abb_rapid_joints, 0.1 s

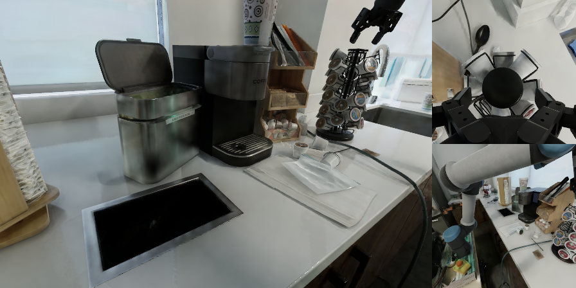R joints -226 -65 56 -104 -81 -21, 649 -428 362, 39 -17 -91, -40 -91 0, 85. Camera 271 471 320, 74 -53 -41, -57 -82 4
MoveAbsJ [-226.3,-64.7,55.6,-104.2,-80.8,-20.6], vmax, fine, tool0;
g_MoveTo 84.9;

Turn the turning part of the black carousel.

MoveAbsJ [-225.8,-63.1,57.5,-107.5,-81.0,-20.2], vmax, fine, tool0;
